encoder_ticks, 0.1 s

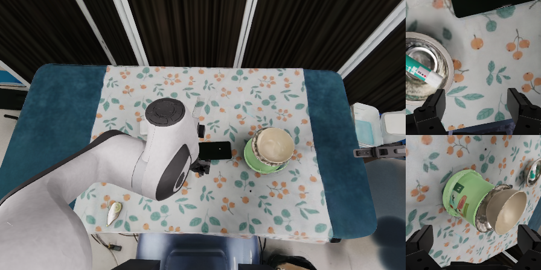R joints 4 11 -46 -120 43 94 61, 442 -433 253, 10 70 -70, -28 70 66, 85. L joints -19 -4 -6 -144 -10 136 -56, 390 40 168, -10 -8 -99, -12 -99 9, 62. Camera 251 -2 828, 36 1 -93, 4 -100 1
2089,2171,1526,686,2539,3112,2744,85,1828,2001,1975,410,1930,3595,1412,62

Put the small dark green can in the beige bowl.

2089,2171,1526,686,2539,3112,2744,85,1845,1957,1995,349,1932,3605,1472,62
